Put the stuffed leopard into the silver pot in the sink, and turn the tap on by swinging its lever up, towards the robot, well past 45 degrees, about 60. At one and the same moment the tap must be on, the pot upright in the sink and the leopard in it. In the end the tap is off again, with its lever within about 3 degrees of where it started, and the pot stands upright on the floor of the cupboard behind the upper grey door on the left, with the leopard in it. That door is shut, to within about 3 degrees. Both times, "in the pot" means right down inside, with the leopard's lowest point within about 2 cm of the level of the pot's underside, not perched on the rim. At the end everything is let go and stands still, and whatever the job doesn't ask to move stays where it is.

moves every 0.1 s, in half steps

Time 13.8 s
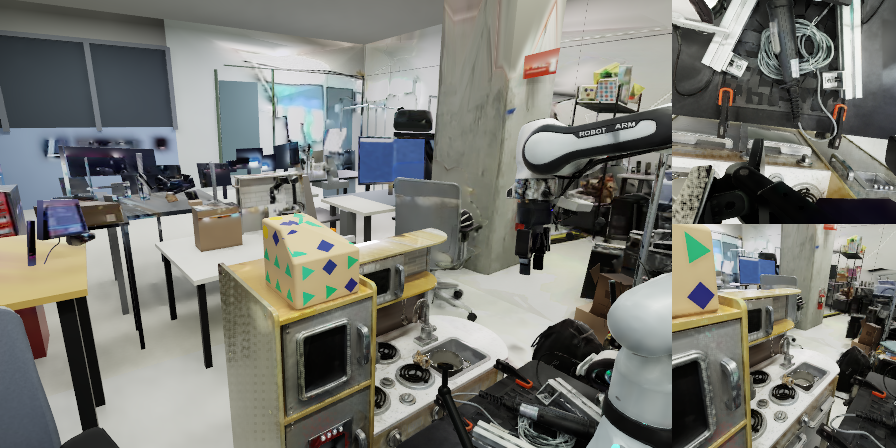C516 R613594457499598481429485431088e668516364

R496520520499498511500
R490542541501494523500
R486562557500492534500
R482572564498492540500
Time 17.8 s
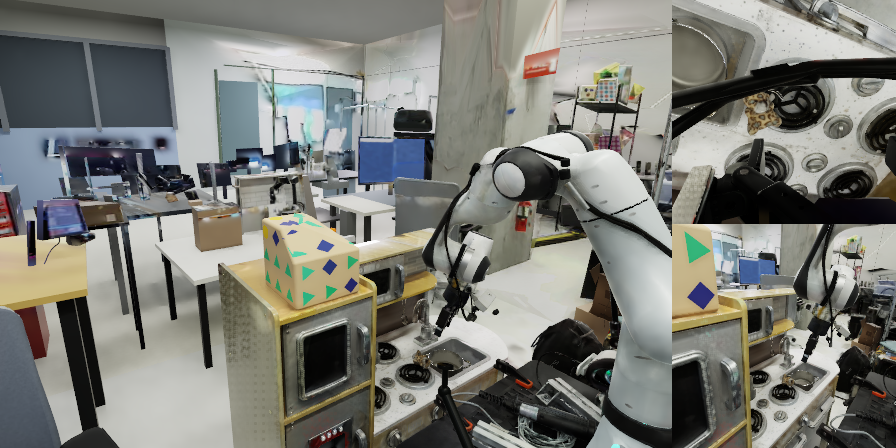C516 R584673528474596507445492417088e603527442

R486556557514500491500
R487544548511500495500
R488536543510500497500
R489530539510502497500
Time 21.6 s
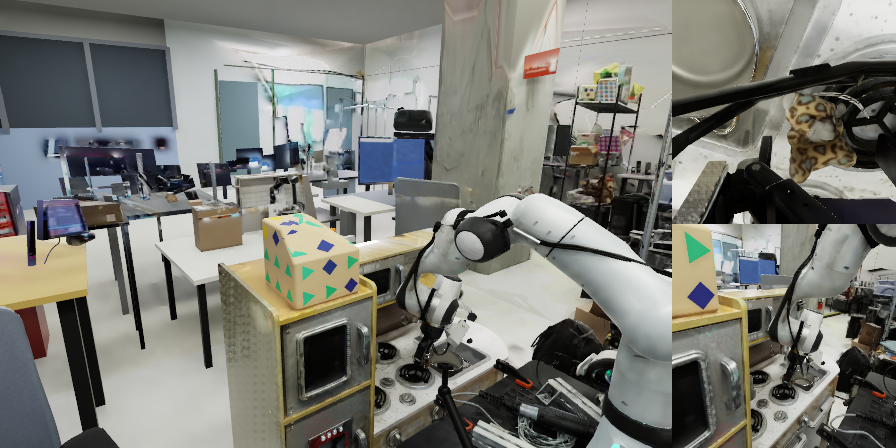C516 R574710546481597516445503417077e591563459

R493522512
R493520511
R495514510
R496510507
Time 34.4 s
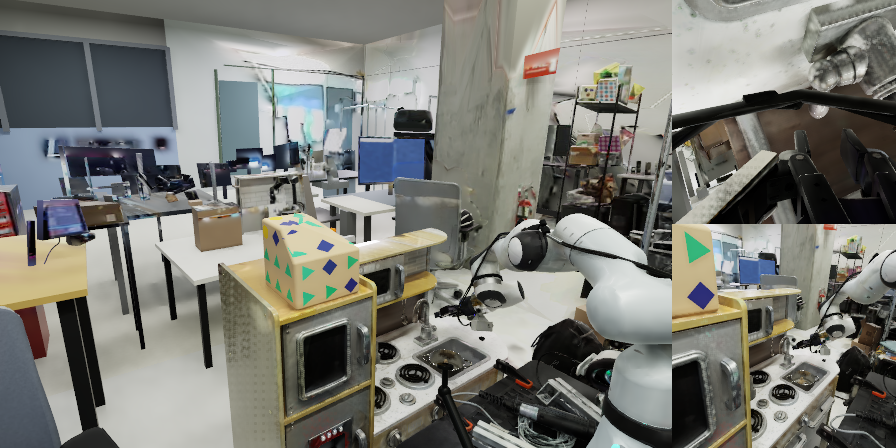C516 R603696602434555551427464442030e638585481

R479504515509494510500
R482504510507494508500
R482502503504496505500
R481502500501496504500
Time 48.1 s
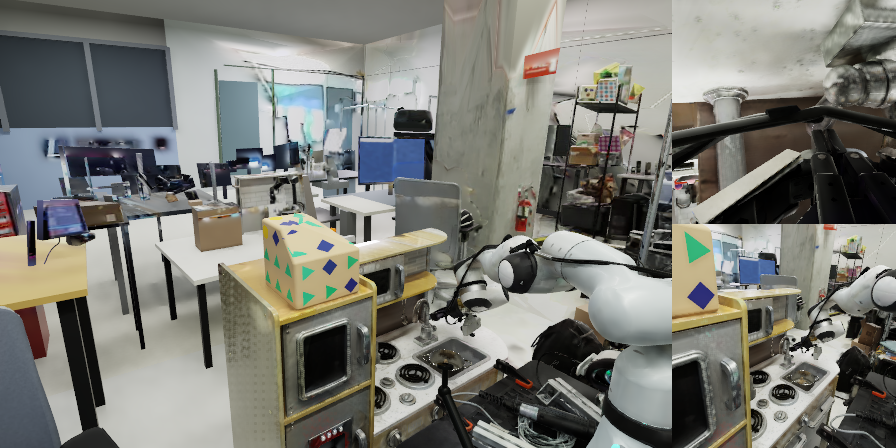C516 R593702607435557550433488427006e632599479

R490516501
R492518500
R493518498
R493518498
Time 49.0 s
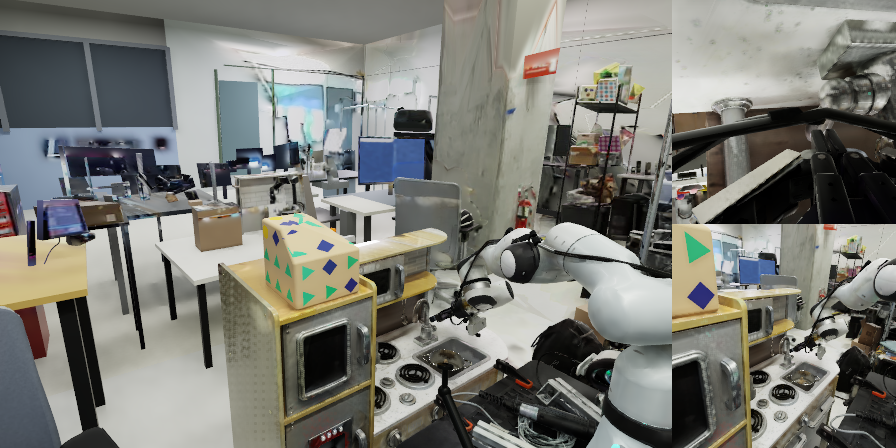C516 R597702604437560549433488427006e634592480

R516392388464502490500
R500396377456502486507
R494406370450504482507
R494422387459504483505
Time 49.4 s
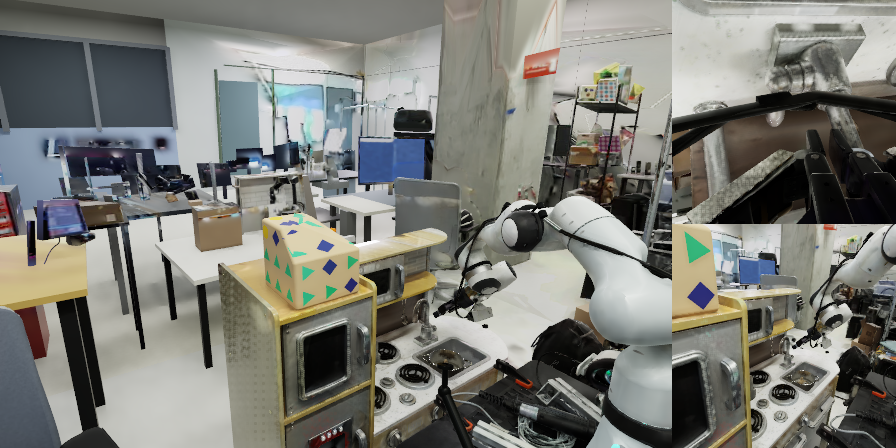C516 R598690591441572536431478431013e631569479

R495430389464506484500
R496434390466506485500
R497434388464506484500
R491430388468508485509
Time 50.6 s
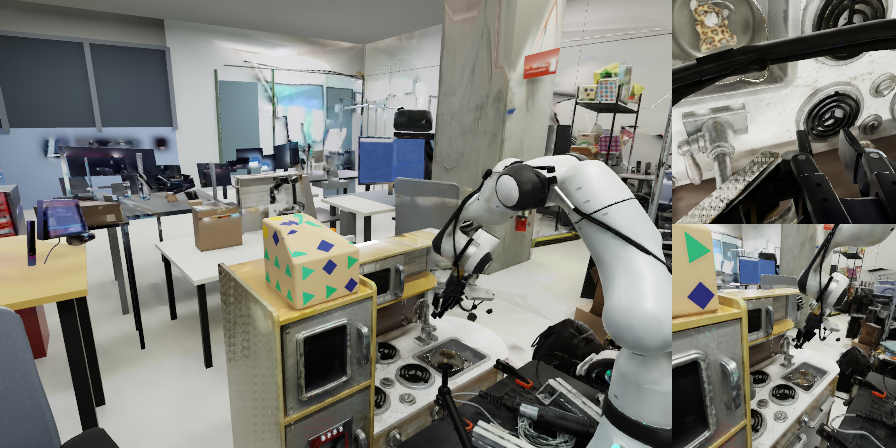C516 R588673556460591512421472446028e616537460

R479440412493506492506
R477438405493506490505
R482444420495506491500
R479442417496504493505
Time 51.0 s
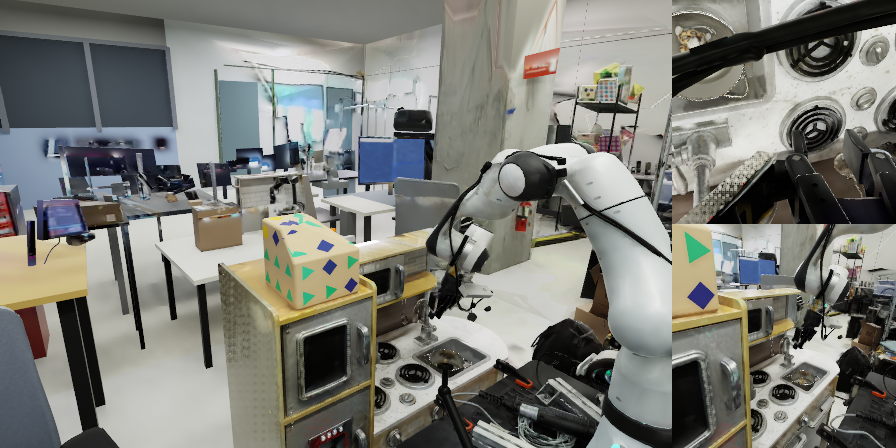C516 R583668546465593511418476448034e613530453

R477440413496504493505
R475438405496506493500
R482444422498504494500
R479444417498504494500
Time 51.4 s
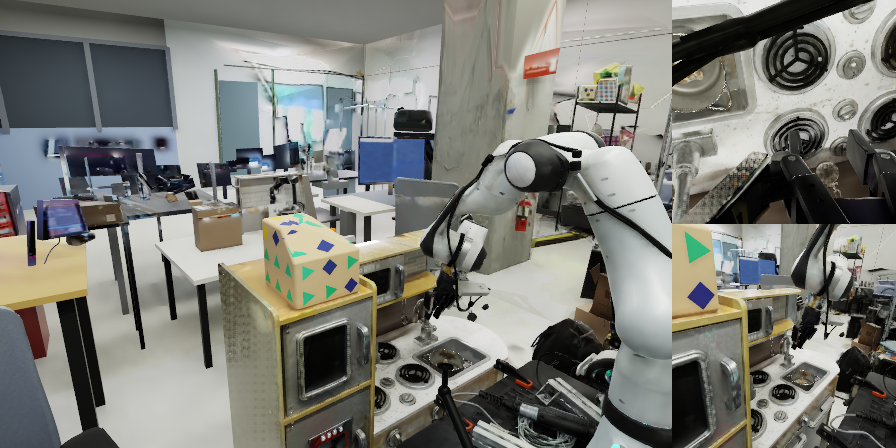C516 R578663536470595510417479449039e612524445

R480444414498504494500
R478442406498504494500
R482448422
R480446416499504498507
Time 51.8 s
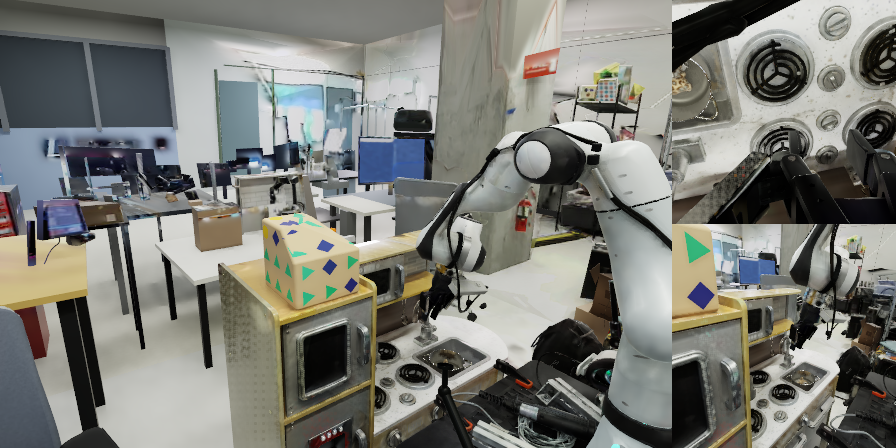C516 R573659527474596510415482450040e612519437

R480446414499504496507
R478444406499502496505
R482450420
R481448418500502500500
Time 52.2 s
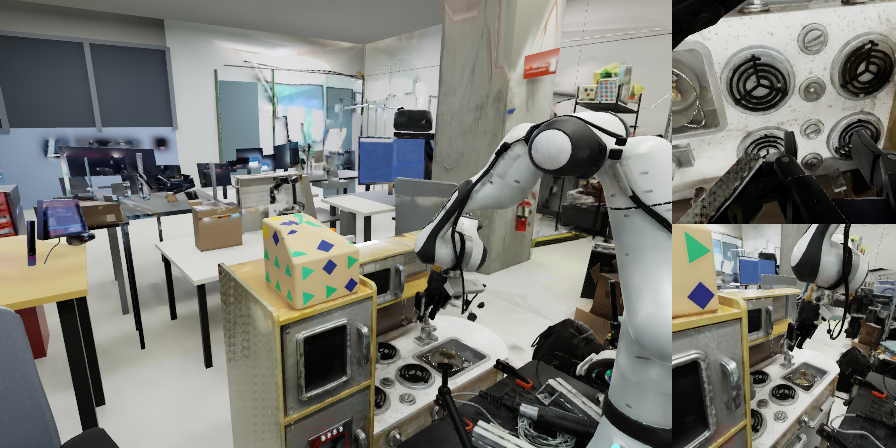C516 R568654517477597511415485450046e614514430

R482448415502502499500
R480446408501502498500
R484454419
R480452416501500502500
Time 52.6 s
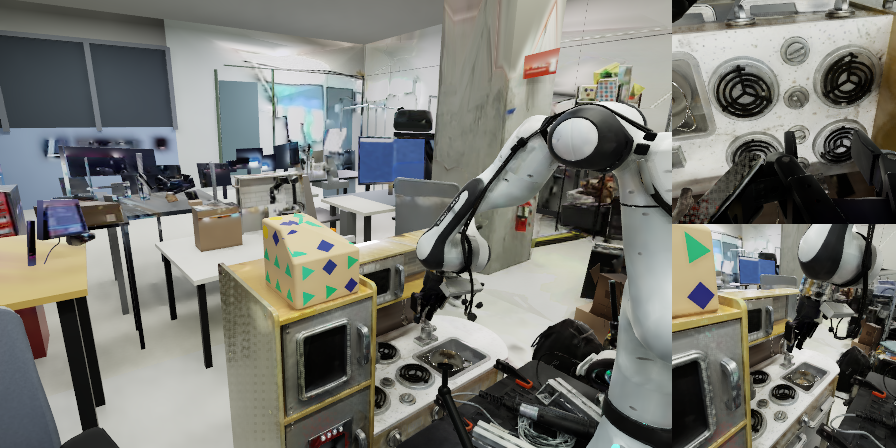C516 R563650507480597513415489449046e617511424

R482452415501500502500
R478450408502500501500
R484456421
R481456418501500502500
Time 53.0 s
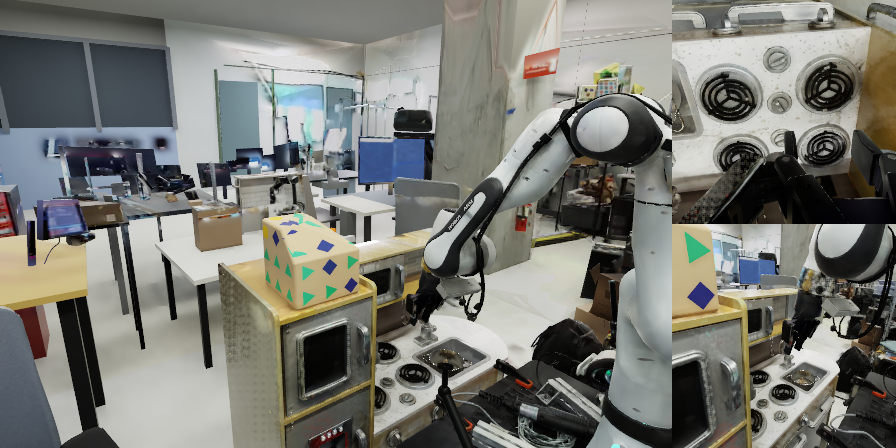C516 R558645497481597515415491448046e622508418

R479456417502500501500
R473454412
R481460424503502503500
R476462422503500503500
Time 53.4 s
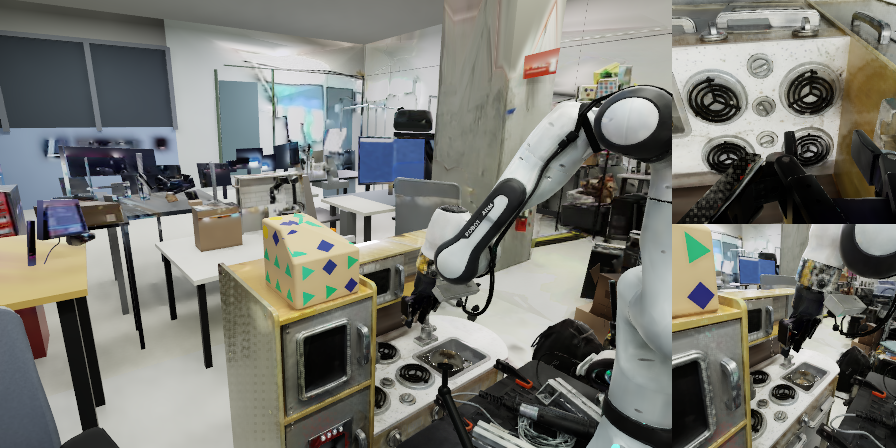C516 R553641487482597517416494447046e627506415

R473462420505500503500
R465460414505500503500
R476466430
R475466432505502503500
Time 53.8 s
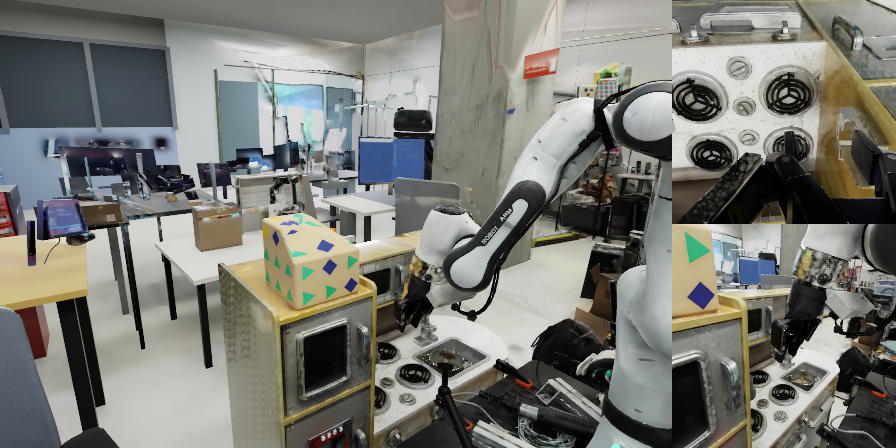C516 R546638476481596520416494446046e630505412

R474468435507502502500
R465468427511502501500
R478472442509502501500
R475472445509502501500
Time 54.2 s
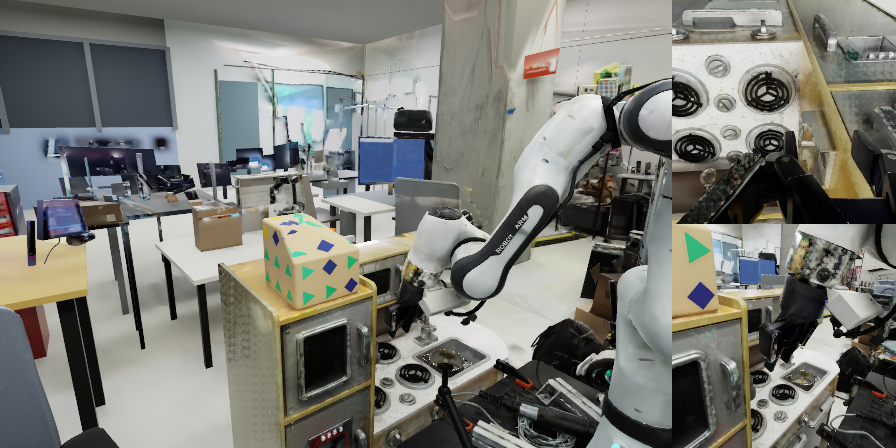C516 R538636466479595524417495444046e631504409

R473472448511502501500
R464472444513502502500
R473474458513504500500
R461478468513504500500
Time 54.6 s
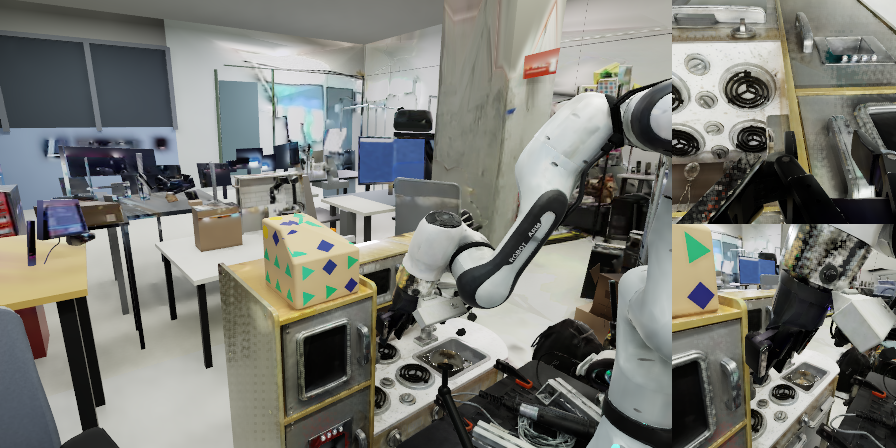C516 R532634457477593527418496443046e631504407

R450484480515504500500
R443488486516504499500
R449506510512504498500
R460518533510506497500
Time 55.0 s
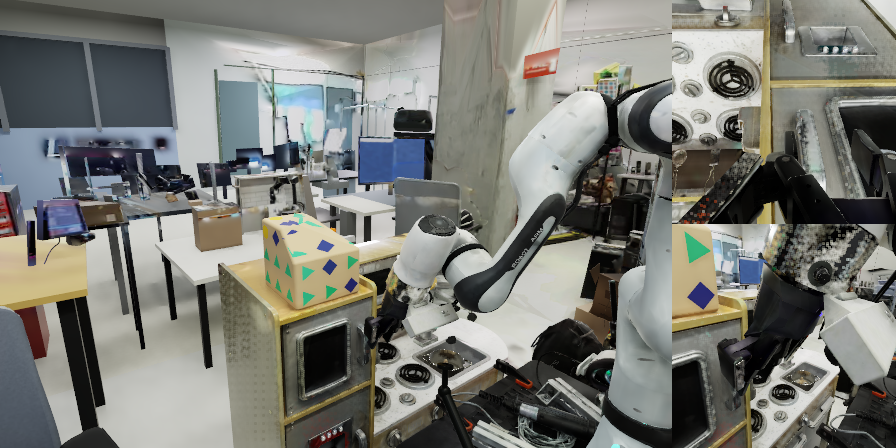C516 R523633452474591532418497443046e627505407

R471524549507506496500
R479520548505506496500
R482514543503504497500
R484510536
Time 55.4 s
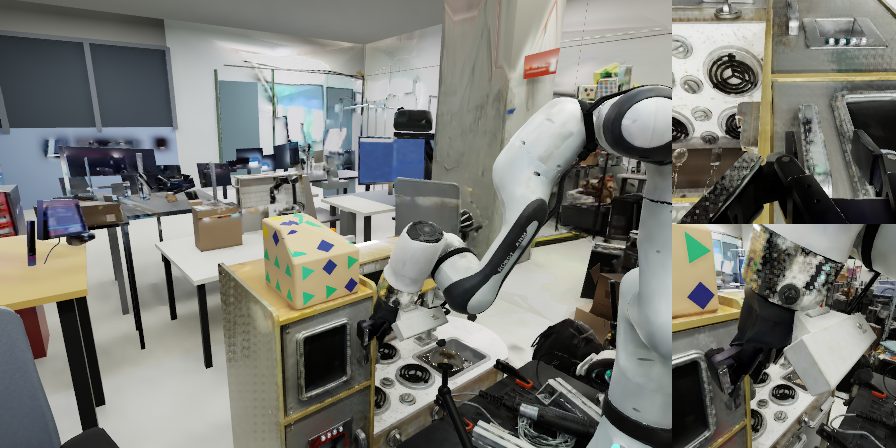C516 R520637456476591534417499444046e621506411

R485506534
R489506533
R489504531
R489504531
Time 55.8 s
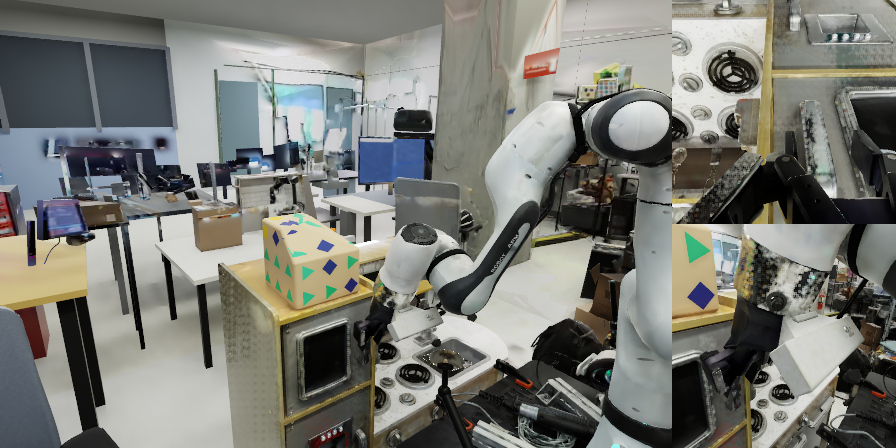C516 R519639458477591534417500444046e618508412

R490504530
R492502528
R494498523
R498496520
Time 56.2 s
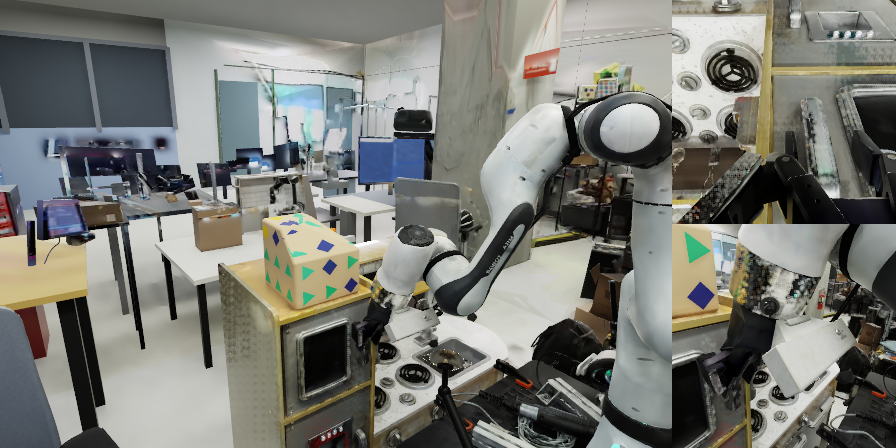C516 R518640460477591534417500444046e616508413

R499494517
R499492517
R499492517
R500494515
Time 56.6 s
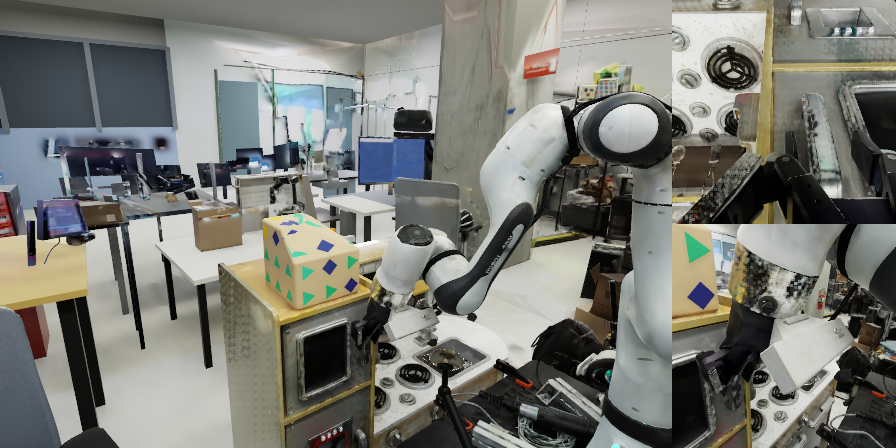C516 R518639461476591534417500444046e616508413

R501496510
R502498506
hold
hold
hold
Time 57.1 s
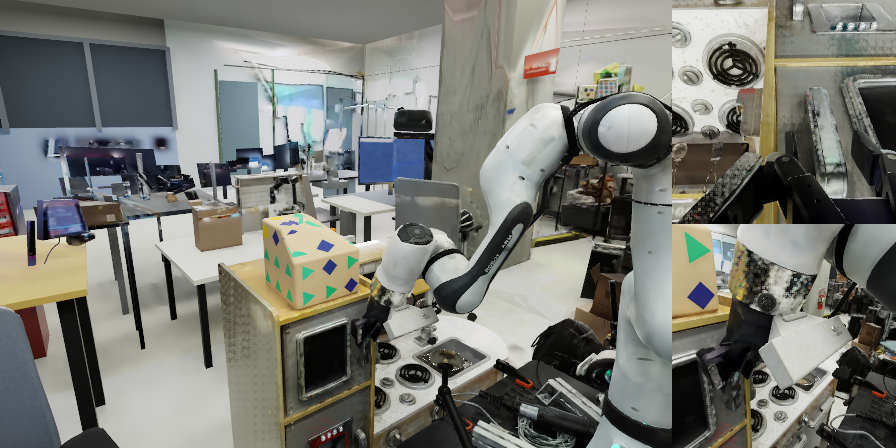C516 R518639462476591535417500444046e616508414

R502500499499500498460
R502500499499500498460
R502500499499500498460
R502500499499500498467
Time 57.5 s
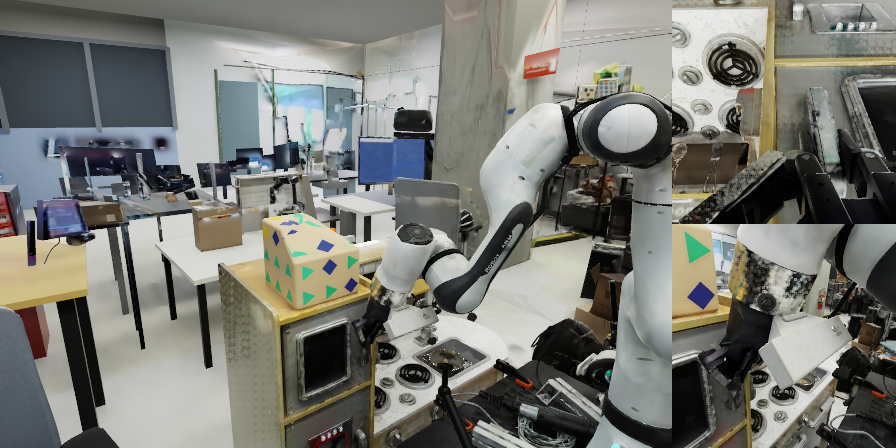C516 R518639462476591535417500444023e616508414

R502500499501500498477
R504500501501500498479
R504500501501500498479
R504500501501500498479
R504500501
R504500501
R504500501
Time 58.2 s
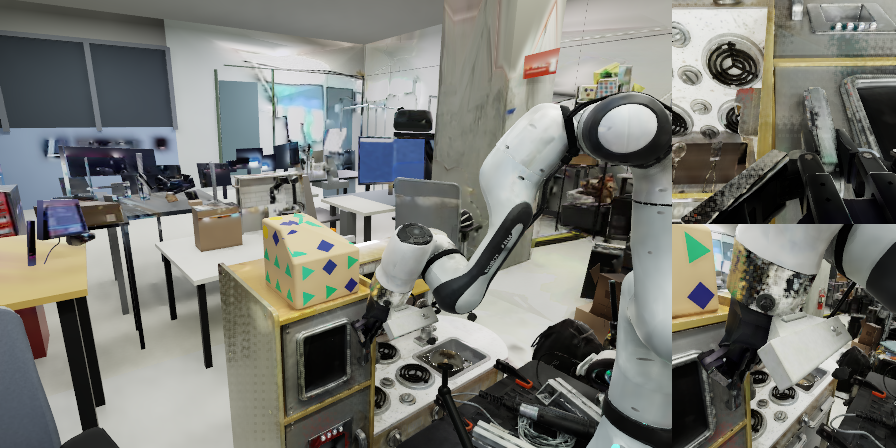C516 R517639462477591535417500444020e616508414

R504500501
R512500478498512499490
R521500454495524497490
R530500426493536496490
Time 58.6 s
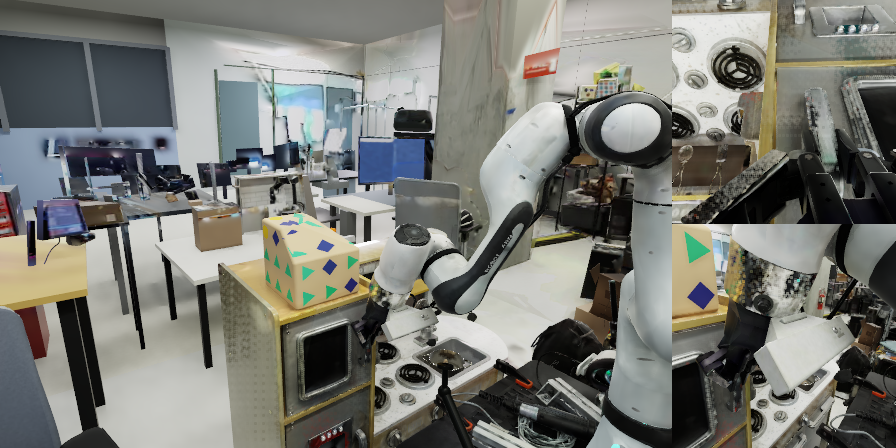C516 R518639460480591536414502449020e617508412

R533500404491544497490
R527500412491536499490
R523500403490536501490
R516500397489538504490
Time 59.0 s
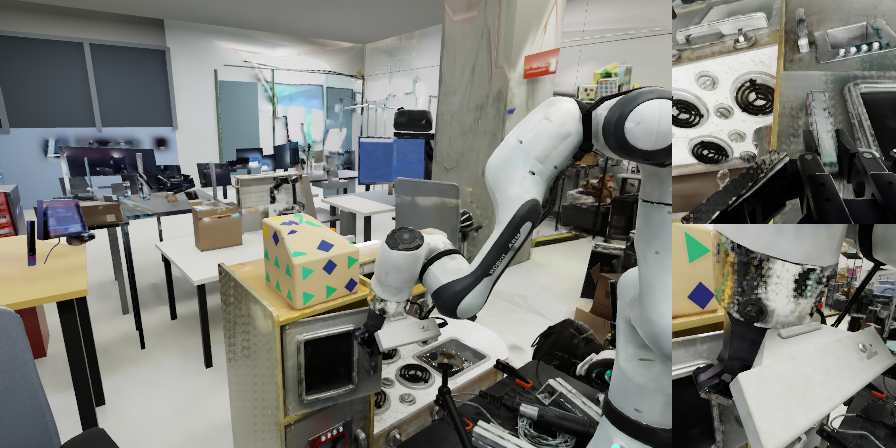C516 R522639450491593537406504467020e618507409

R512500409489532504490
R505500400489534505490
R499500396491536505490
R498500411491530505490
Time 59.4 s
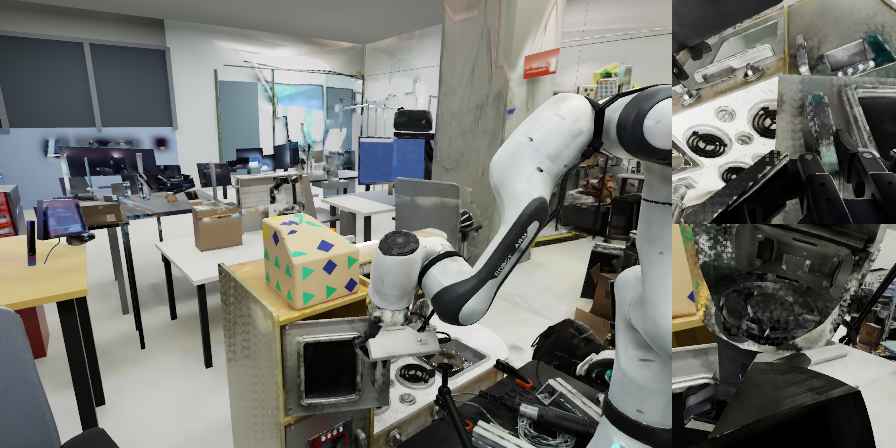C516 R523639438497594535401503484020e618507406

R490500405493532504490
R483500403495536504490
R483500417497532503490
R474500408497534503490
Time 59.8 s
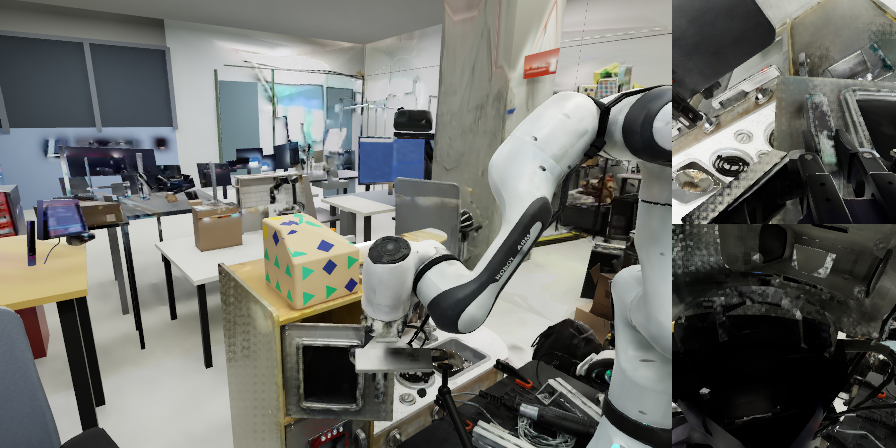C516 R522639428502594534400502499020e616507404

R468500401497536503490
R467500412497530503490
R457500407497534503490
R449500401497536503490
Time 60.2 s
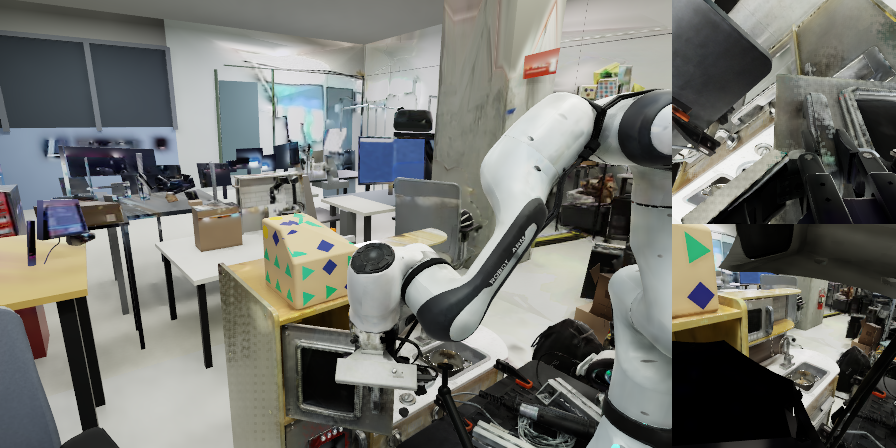C516 R520639419507594534401502516020e612509403

R452500412497530503490
R440500407497532503490
R429502405495534506490
R434502416495530506490
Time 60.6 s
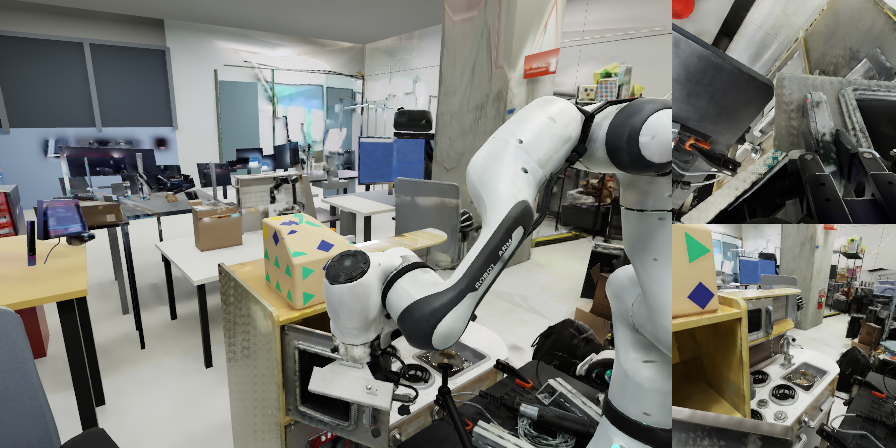C516 R515639409514593533407502536020e604512402

R427502418495528506490
R425502425495526506490
R423502427494524506490
R425502433494522506490
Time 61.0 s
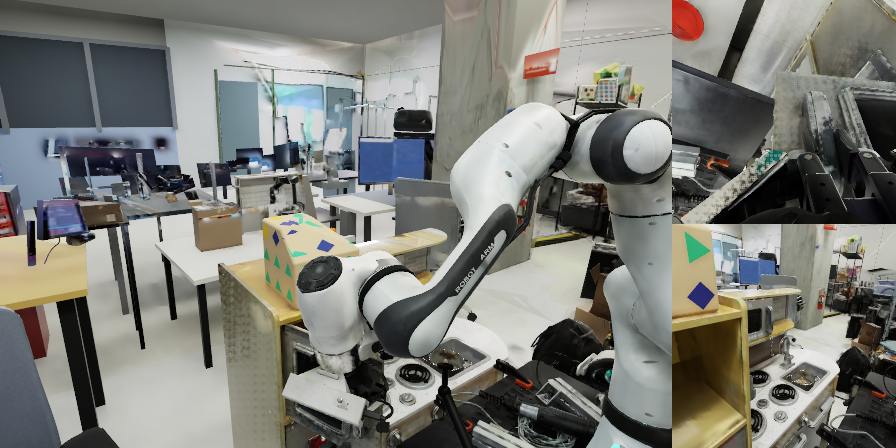C516 R509639402520593531413502549021e598516401

R437502446494514506490
R439502452494510508490
R443502457494508508490
R443502459494508508490
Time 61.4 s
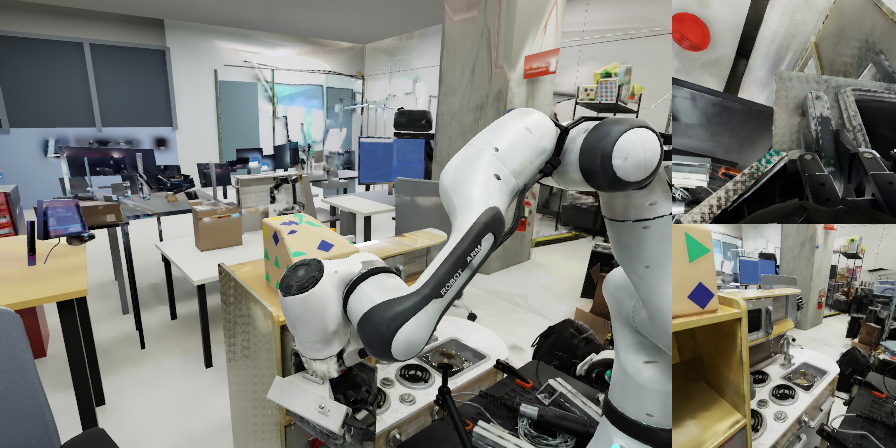C516 R506639399522593530416502554021e594518400

R441502459494508508490
R441502459494508508490
R442502461494508508490
R443502463494506508490
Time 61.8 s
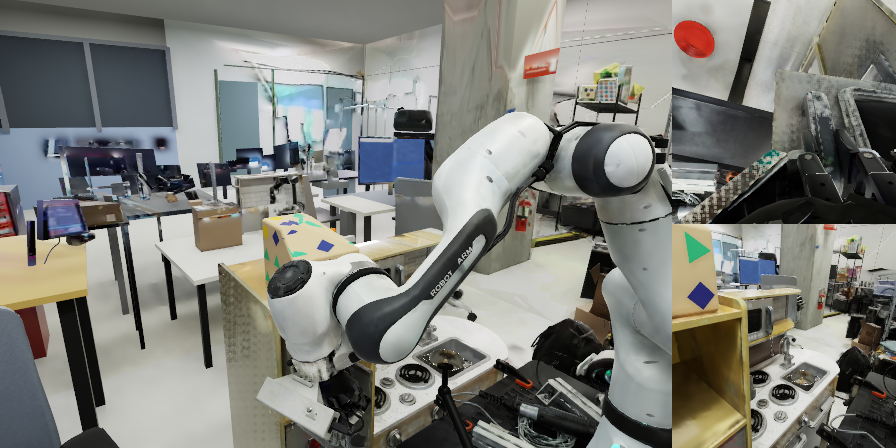C516 R504639397524593529419502559021e591520399

R448502466494504508490
R453502470495502510490
R456502474495500510490
R459502475495498510490
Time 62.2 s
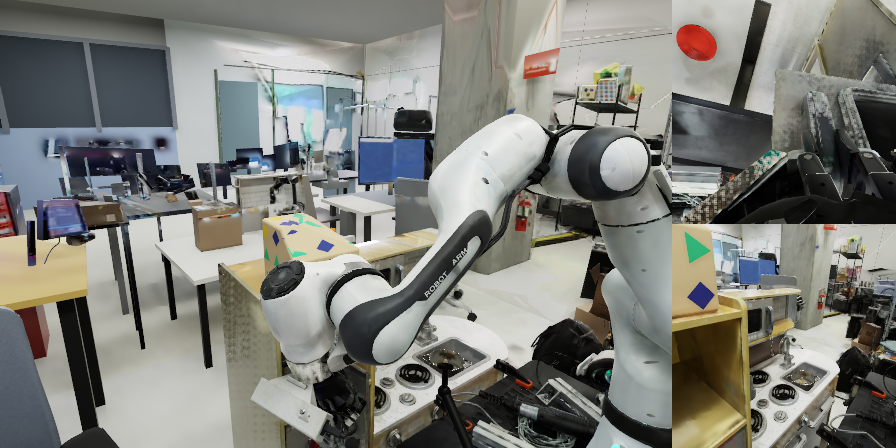C516 R502639396525593529420502561021e590522399

R459502477495498510490
R461502476495498510490
R464502478494498508490
R470502484494498508490
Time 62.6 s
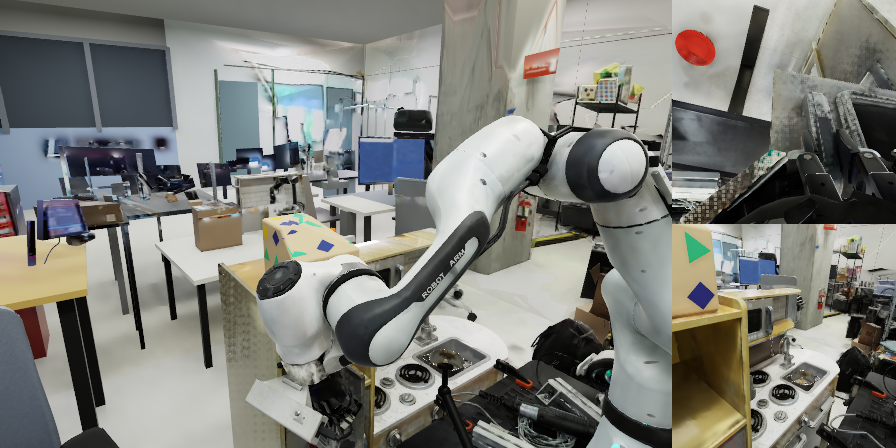C516 R500639394523593528420502560021e589522399

R478502488495498506490
R483502493497498505490
R491504497
R496504501
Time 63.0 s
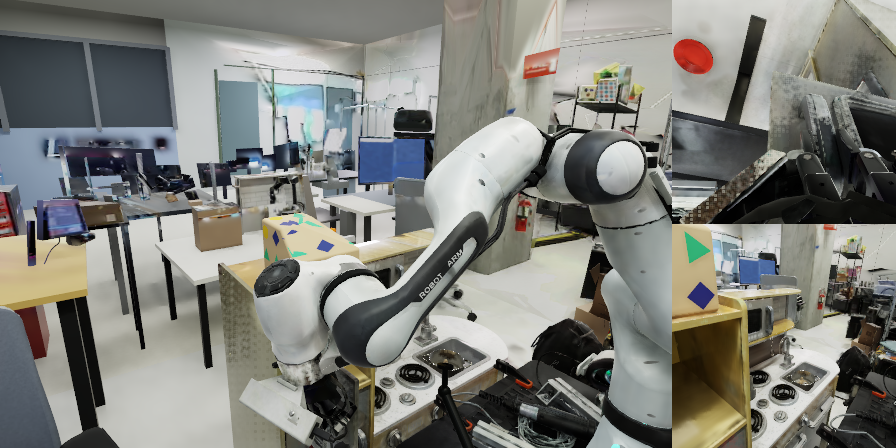C516 R497639393521594526420501560022e589523399

R499504502
R501504504
R503504503
R504504505
R504504505
R504504505500500500526
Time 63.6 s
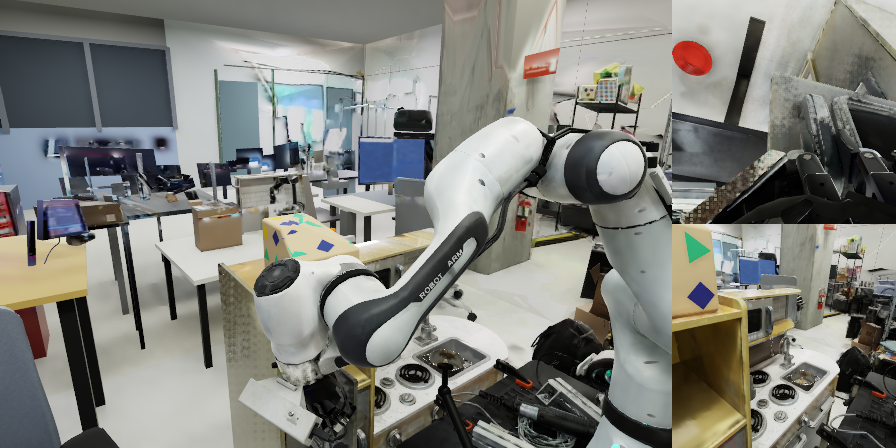C516 R497639393520594526420500560022e589523399

R504504505500500500526
R504504505500500500526
R511502507501502498520
R512498507503504497510
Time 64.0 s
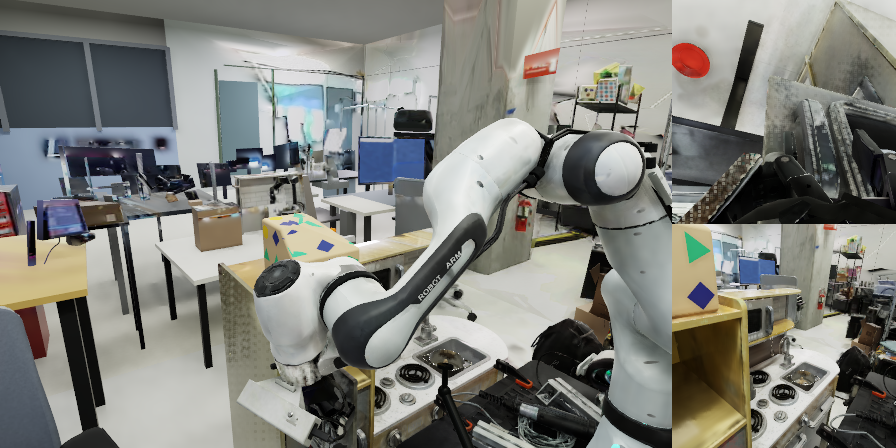C516 R496640393519595526419500559047e588523399

R512496505
R511494503
R511494503
R511494503
